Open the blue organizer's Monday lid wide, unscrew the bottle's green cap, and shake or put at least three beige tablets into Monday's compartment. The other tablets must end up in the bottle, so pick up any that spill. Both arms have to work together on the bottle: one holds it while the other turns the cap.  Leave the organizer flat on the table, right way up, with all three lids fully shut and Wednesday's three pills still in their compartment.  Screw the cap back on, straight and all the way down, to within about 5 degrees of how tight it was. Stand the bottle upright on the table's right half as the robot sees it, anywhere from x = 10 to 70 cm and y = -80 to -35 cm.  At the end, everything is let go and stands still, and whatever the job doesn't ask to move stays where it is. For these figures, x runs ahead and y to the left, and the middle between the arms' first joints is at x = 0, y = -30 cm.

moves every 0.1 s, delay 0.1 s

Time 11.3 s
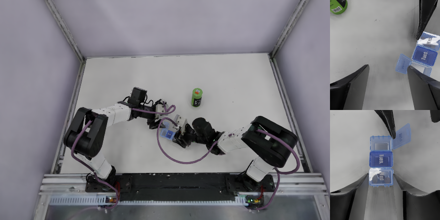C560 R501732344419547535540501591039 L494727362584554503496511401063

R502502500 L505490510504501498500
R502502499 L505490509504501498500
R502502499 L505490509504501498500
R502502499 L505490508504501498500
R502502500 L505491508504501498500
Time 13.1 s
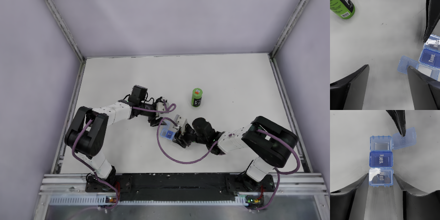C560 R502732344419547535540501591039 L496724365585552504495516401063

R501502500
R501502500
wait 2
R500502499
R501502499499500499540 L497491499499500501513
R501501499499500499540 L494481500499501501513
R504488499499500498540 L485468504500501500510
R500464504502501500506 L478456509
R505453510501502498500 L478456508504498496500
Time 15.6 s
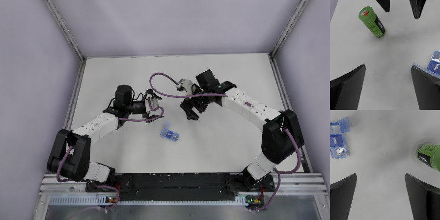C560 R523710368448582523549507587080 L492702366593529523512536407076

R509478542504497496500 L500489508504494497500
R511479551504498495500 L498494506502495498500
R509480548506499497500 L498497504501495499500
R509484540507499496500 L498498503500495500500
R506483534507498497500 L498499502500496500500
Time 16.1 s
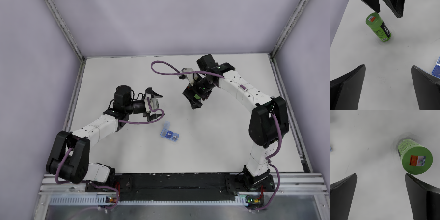C560 R529709378457589517551509586080 L493699368593525526515538409076

R504481538509498498500 L499497502
R504482540509499499500 L499498501
R504484536509499499500
R502483533509499500500
R500483532510499500500
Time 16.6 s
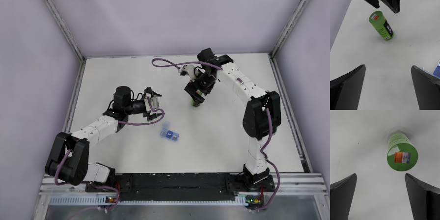C560 R533709383463592512551509586080 L492698368592525530518539410076

R500483532510499501500
R500483533511499501500
R500484533511499502500
R498484530511499502500
R496484528512499503500
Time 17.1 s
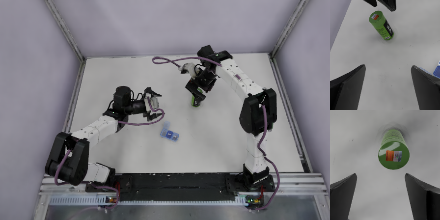C560 R535709386467594510551509586080 L492698368592525530518539410076

R494483527512499504500
R493483527512499504500
R493483527512499505500
R493483527513499505500
R493485525512499504500
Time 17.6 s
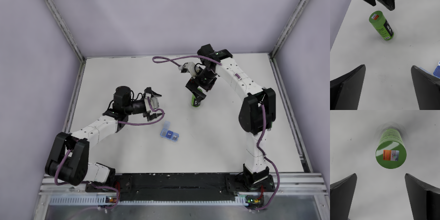C560 R535708387468594511551508586080 L492698368592525530518539410076

R494489520510499504500
R494491515508500503500
R496495510505500502500
R498497504
R500498501
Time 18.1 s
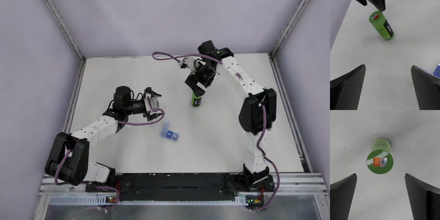C560 R534705393465592519550501587080 L492698368592525530518539410076

R500498499
R501498498
R501498498
R501498498
R501499498
R501499498
R501499498
R501499498
R501499498
R500499498
R500499498
R501499498
R500499498
R497505499500500500495
R495511499500500500495
R495512500
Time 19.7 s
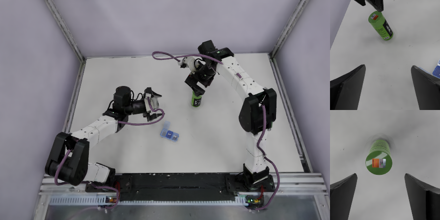C560 R534705393464591520550501587077 L492699368592525529518538409076

R494515501
R494514503
R493515503
R494515502
R494515502
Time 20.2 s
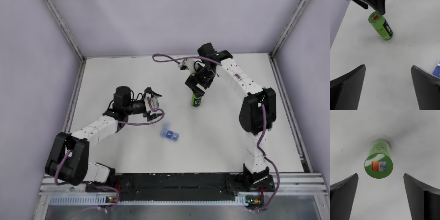C560 R533709393465591520550501587075 L492699368592525529518538409076

R494516502
R493516502
R493513502
R493511501
R494510500
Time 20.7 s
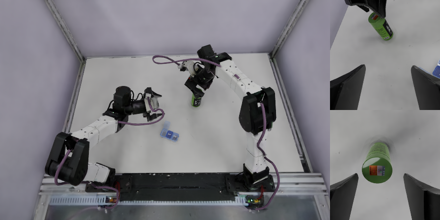C560 R533711394464591521550500586075 L492699368592525529518538409076

R494510499
R495509499
R497508499
R499506500
R500506500
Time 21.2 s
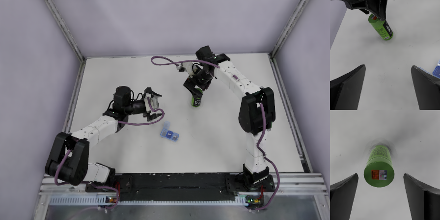C560 R532712394464591521550500586075 L492699368592525529518538409076

R501505500
R501505500
R500505500
R500503500
hold
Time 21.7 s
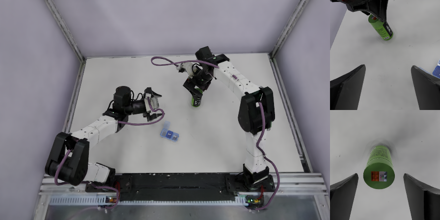C560 R532714394464591520551500586075 L492699368592525529518538409076

hold
hold
hold
R499499499500500500460
R498500499500500501460
R498499499500500501460
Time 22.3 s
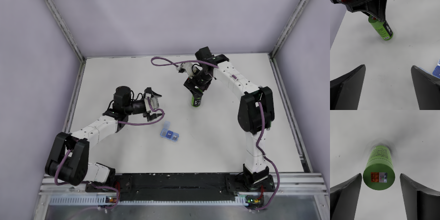C560 R532714394465591520551501586056 L492699368592525529518538409076

R498500499500500501460
R498490496503498504460
R497480493505496507460
R496470487508492513490
R494461483510489518490
